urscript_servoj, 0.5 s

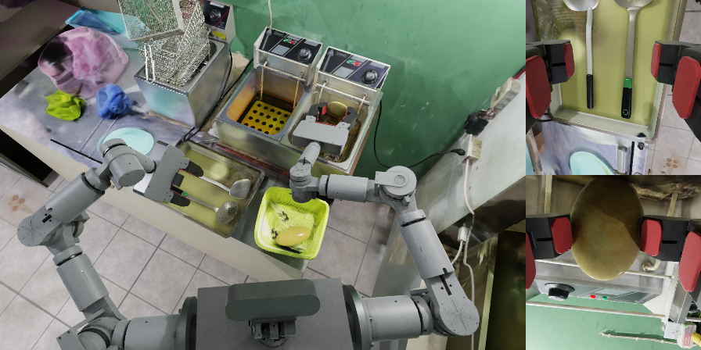R joints 4 100 -18 -62 -145 -93 98, 775 -327 277, 82 -46 -35, 44 89 -14, 57. L joints -21 61 -4 -84 -103 89 62, 515 270 190, 21 -20 -96, -82 50 -29, 106. Camera -14 12 1239, 47 -2 -88, -7 -100 -2
servoj([0.0734, 1.7524, -0.3216, -1.0766, -2.5268, -1.6304, 1.7089]) # right
rq_move(118) # right
servoj([-0.3703, 1.0580, -0.0724, -1.4691, -1.7962, 1.5610, 1.0773]) # left
rq_move(0) # left

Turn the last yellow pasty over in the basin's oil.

servoj([0.0196, 1.7779, -0.3393, -1.0581, -2.5720, -1.6495, 1.8975]) # right
rq_move(144) # right
